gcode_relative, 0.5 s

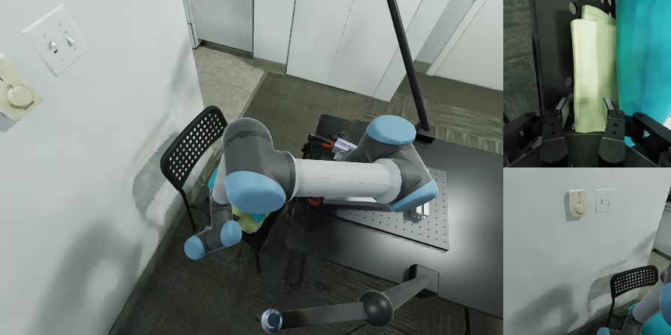R 398 240 -259, -17 -68 -71, -17 -69 70, 41. Camera 177 589 849, 20 -49 -85, -93 -38 0

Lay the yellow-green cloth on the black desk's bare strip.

G91 G1 X0.3 Y-0.5 Z-0.2 A0.0 B0.0 C0.0 S1.2
